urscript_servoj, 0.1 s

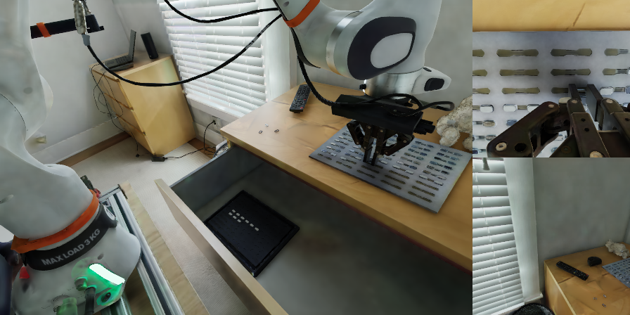R joints -25 33 5 -109 -5 142 -20, 594 -215 21, 0 -1 -100, -6 100 -1, 14. Camera 121 -403 407, 40 69 -60, 79 -60 -16
servoj([-0.4302, 0.5781, 0.0887, -1.8983, -0.0886, 2.4836, -0.3571])
rq_move(213)

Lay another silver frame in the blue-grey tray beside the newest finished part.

servoj([-0.4342, 0.5672, 0.0937, -1.8986, -0.0782, 2.4627, -0.3733])
rq_move(244)
